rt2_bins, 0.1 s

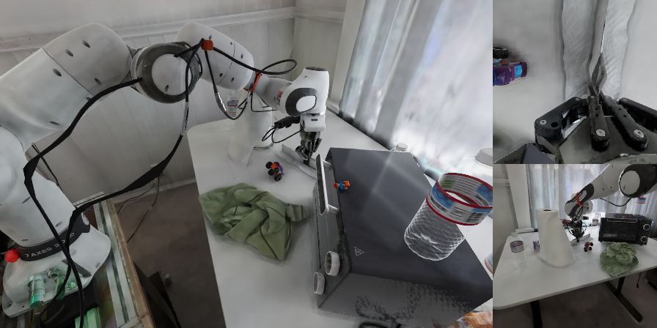R 765 -60 21, -2 -5 -100, 100 9 -3, 7. Camera 202 -504 566, 42 67 -62, 81 -58 -7

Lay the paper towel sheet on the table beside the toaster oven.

0 128 127 129 128 128 128 255
